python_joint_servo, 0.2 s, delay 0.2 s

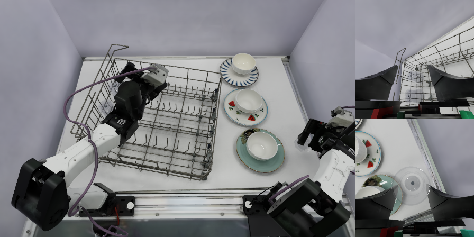R joints -50 57 36 -25 -23 -17, 218 -471 120, 71 -23 -67, -36 -93 -5, 81. L joints -30 74 48 23 -25 36, 402 175 285, 99 -10 -4, -11 -79 -60, 88. Camera -111 44 856, 50 0 -87, -1 -100 0
right.servo_j([-0.867, 0.999, 0.631, -0.428, -0.406, -0.303])
right.gripper.move(0.081)
left.servo_j([-0.531, 1.292, 0.839, 0.408, -0.430, 0.632])
left.gripper.move(0.088)

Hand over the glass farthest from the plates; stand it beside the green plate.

right.servo_j([-0.916, 1.049, 0.438, -0.176, -0.429, -0.374])
right.gripper.move(0.055)
left.servo_j([-0.584, 1.347, 0.930, 0.231, -0.754, 0.332])
